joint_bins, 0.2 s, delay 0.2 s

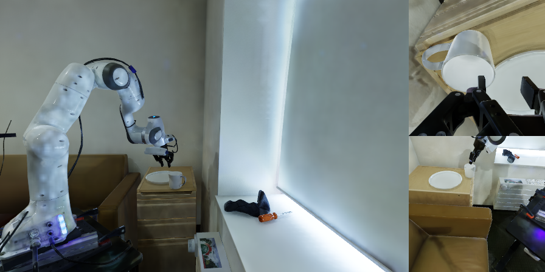R joints -7 27 16 -122 -14 169 -2, 652 132 500, 35 14 -93, -34 94 1, 43. Camera -209 -852 852, 78 61 -12, 61 -79 0

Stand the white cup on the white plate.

131 130 126 132 128 127 130 134
